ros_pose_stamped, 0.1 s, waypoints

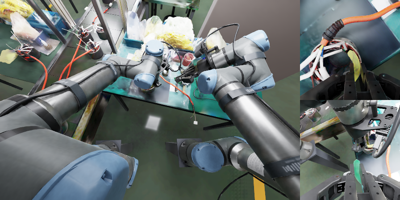R 367 -154 262, -1 69 -72, 86 -37 -36, 13. L 422 -28 104, 0 0 -100, -77 -64 0, 15. Camera 76 0 751, 35 -1 -94, -2 -100 1
right_pose: {position: {x: 0.3667, y: -0.1539, z: 0.2616}, orientation: {x: -0.808, y: -0.458, z: -0.179, w: 0.325}}
right_gripper: {position: 0.0129}
left_pose: {position: {x: 0.4223, y: -0.0278, z: 0.1044}, orientation: {x: 0.905, y: -0.425, z: 0.001, w: 0.001}}
left_gripper: {position: 0.0151}

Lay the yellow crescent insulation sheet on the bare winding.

right_pose: {position: {x: 0.3665, y: -0.1539, z: 0.2613}, orientation: {x: -0.808, y: -0.454, z: -0.182, w: 0.328}}
right_gripper: {position: 0.0005}
left_pose: {position: {x: 0.4215, y: -0.0280, z: 0.1014}, orientation: {x: 0.907, y: -0.421, z: -0.002, w: 0.002}}
left_gripper: {position: 0.0000}
